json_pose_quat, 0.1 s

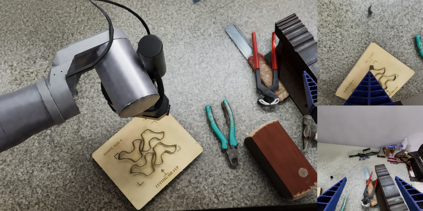R 441 -315 257, 92 28 -28, 28 -96 -3, 103. L 417 30 80, 10 -10 -99, -22 -97 8, 1. Camera 200 6 819, 30 -1 -95, -3 -100 0
{"right": {"position": [0.441, -0.315, 0.257], "rotation": [0.095, -0.792, -0.106, -0.594], "gripper": 0.103}, "left": {"position": [0.417, 0.030, 0.080], "rotation": [0.046, 0.992, -0.106, 0.055], "gripper": 0.001}}

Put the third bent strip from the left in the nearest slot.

{"left": {"position": [0.412, 0.019, 0.073], "rotation": [0.056, 0.957, -0.273, 0.086], "gripper": 0.000}}
